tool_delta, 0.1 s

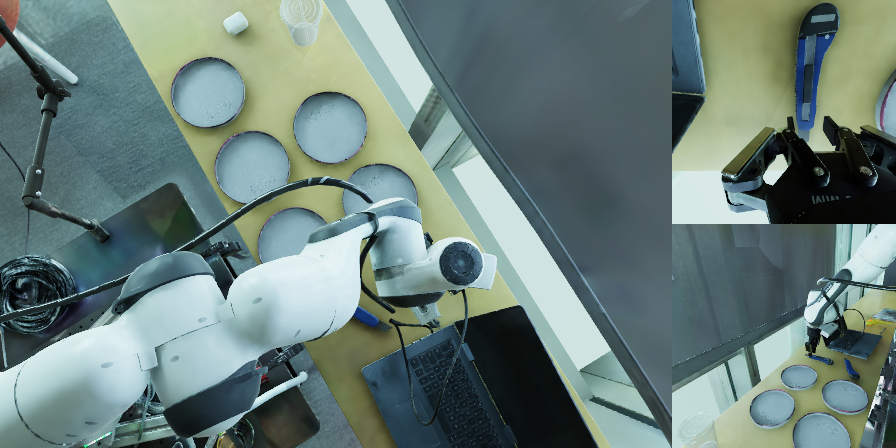R 219 1151 70, 7 100 5, -55 0 84, 44. Camera 1185, 0 99 14, 100 0 0

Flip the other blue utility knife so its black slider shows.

R514500469493505509501
